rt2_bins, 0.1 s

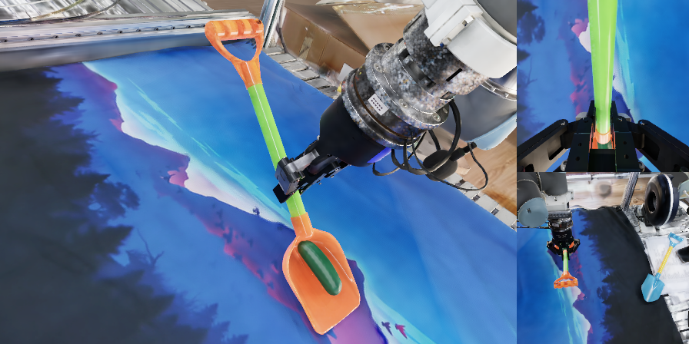R 467 93 98, -2 -33 -94, -100 7 0, 19. Camera 837 286 430, -66 -44 -62, -70 66 27

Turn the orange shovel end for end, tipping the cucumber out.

0 128 133 134 117 129 128 255
